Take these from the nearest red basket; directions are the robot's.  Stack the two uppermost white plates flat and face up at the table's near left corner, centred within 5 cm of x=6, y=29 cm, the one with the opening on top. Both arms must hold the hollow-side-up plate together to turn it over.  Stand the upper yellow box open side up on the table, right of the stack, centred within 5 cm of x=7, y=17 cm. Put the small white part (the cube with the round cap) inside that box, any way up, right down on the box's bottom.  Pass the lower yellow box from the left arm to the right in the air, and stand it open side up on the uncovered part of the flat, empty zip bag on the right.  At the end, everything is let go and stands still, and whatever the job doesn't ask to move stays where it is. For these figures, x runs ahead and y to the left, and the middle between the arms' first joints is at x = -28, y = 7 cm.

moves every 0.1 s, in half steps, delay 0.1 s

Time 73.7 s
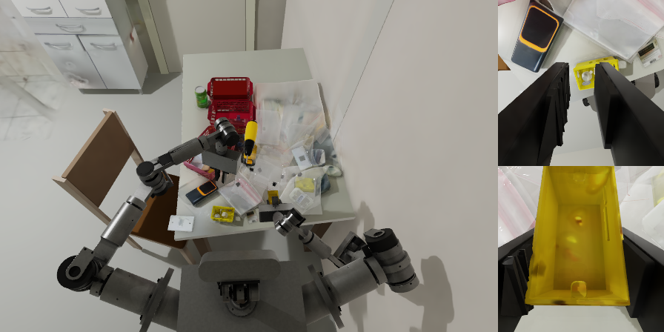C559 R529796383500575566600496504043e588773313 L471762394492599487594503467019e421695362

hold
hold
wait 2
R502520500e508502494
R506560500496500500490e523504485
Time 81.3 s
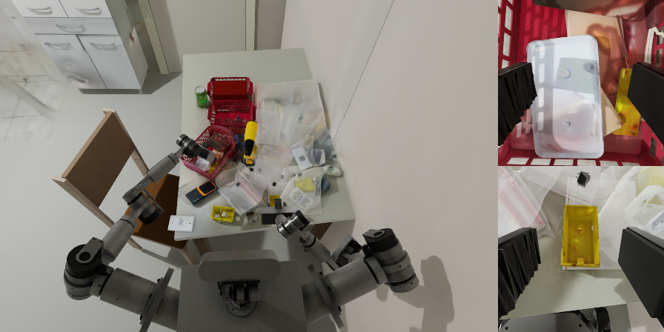C559 R531788377500577564600497503060e583773311 L449799446519592534589498454073e399730358

L492496500
L492496498498498498500
L492496500
L494498500498498498500
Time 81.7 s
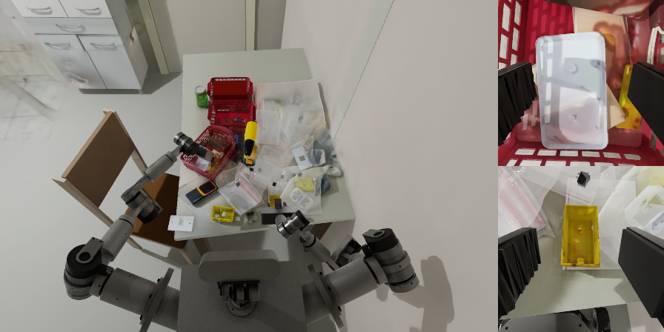C559 R531788377500577564600497503060e583773311 L447798446520592533589497455073e398730358

L494498498
L494498500498498500500
L496498500
L496498498498498498500
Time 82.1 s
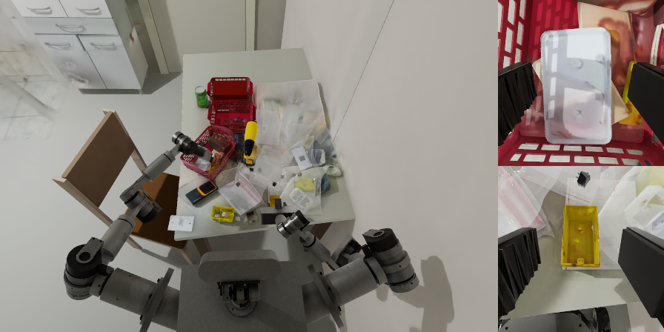C559 R531788377500577564600497503060e583773311 L446798445520593531590495457073e397730358

L496498500
L496498500498498500500
L496498500
L496498500498498498500
